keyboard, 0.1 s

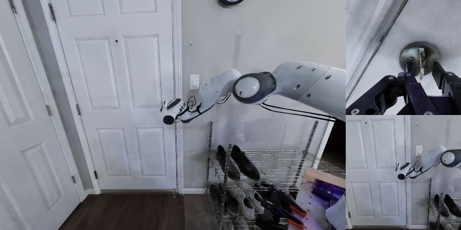R -58 159 958, -7 -14 99, -84 53 2, 32. Camera 473, -1 27 96, 100 4 0

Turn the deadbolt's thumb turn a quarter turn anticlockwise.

> x32
